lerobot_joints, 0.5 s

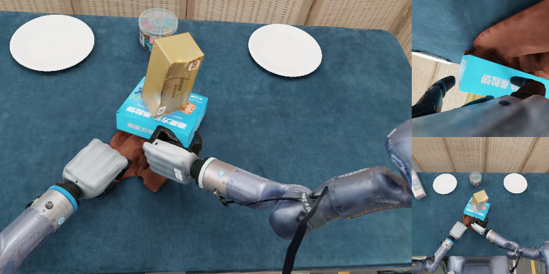R joints 52 -103 9 -72 -87 41 -108, 433 -15 62, 87 -17 -46, 6 97 -24, 83, tips 1 82 134, -7 150 145, -15 78 92, -30 79 75, -45 80 65. L joints -32 -104 -4 -77 81 63 37, 354 106 6, 15 -30 -94, 81 -51 29, 6, tips -6 98 108, 12 109 139, 15 82 86, 30 78 74, 46 79 67. Camera -10 7 733, 55 -11 -83, -3 -99 10
{"right_j1.pos": 52.4, "right_j2.pos": -102.6, "right_j3.pos": 8.7, "right_j4.pos": -72.0, "right_j5.pos": -87.2, "right_j6.pos": 41.3, "right_j7.pos": -108.2, "right_grip.pos": 85, "right_thumb_x.pos": 1.0, "right_thumb_y.pos": 82.1, "right_thumb_z.pos": 133.5, "right_index_x.pos": -7.4, "right_index_y.pos": 149.9, "right_index_z.pos": 144.5, "right_middle_x.pos": -14.6, "right_middle_y.pos": 77.8, "right_middle_z.pos": 92.2, "right_ring_x.pos": -29.8, "right_ring_y.pos": 79.1, "right_ring_z.pos": 75.3, "right_little_x.pos": -44.7, "right_little_y.pos": 80.3, "right_little_z.pos": 65.0, "left_j1.pos": -32.3, "left_j2.pos": -104.2, "left_j3.pos": -3.7, "left_j4.pos": -77.1, "left_j5.pos": 80.7, "left_j6.pos": 62.7, "left_j7.pos": 36.8, "left_grip.pos": 7, "left_thumb_x.pos": -5.7, "left_thumb_y.pos": 98.0, "left_thumb_z.pos": 108.3, "left_index_x.pos": 12.0, "left_index_y.pos": 108.6, "left_index_z.pos": 139.5, "left_middle_x.pos": 14.8, "left_middle_y.pos": 82.0, "left_middle_z.pos": 85.9, "left_ring_x.pos": 29.9, "left_ring_y.pos": 78.1, "left_ring_z.pos": 73.8, "left_little_x.pos": 46.4, "left_little_y.pos": 79.4, "left_little_z.pos": 67.4}

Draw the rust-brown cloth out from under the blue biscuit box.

{"right_j1.pos": 52.3, "right_j2.pos": -103.1, "right_j3.pos": 8.5, "right_j4.pos": -71.0, "right_j5.pos": -87.6, "right_j6.pos": 41.6, "right_j7.pos": -107.7, "right_grip.pos": 83, "right_thumb_x.pos": 1.0, "right_thumb_y.pos": 81.7, "right_thumb_z.pos": 133.8, "right_index_x.pos": -7.4, "right_index_y.pos": 150.3, "right_index_z.pos": 144.5, "right_middle_x.pos": -14.6, "right_middle_y.pos": 77.8, "right_middle_z.pos": 92.2, "right_ring_x.pos": -29.8, "right_ring_y.pos": 79.1, "right_ring_z.pos": 75.3, "right_little_x.pos": -44.7, "right_little_y.pos": 80.3, "right_little_z.pos": 65.0, "left_j1.pos": -27.8, "left_j2.pos": -102.3, "left_j3.pos": -0.3, "left_j4.pos": -79.6, "left_j5.pos": 84.0, "left_j6.pos": 66.2, "left_j7.pos": 37.4, "left_grip.pos": 0, "left_thumb_x.pos": -5.6, "left_thumb_y.pos": 97.9, "left_thumb_z.pos": 109.0, "left_index_x.pos": 12.0, "left_index_y.pos": 108.7, "left_index_z.pos": 139.5, "left_middle_x.pos": 14.8, "left_middle_y.pos": 82.0, "left_middle_z.pos": 85.9, "left_ring_x.pos": 29.9, "left_ring_y.pos": 78.1, "left_ring_z.pos": 73.8, "left_little_x.pos": 46.4, "left_little_y.pos": 79.4, "left_little_z.pos": 67.4}
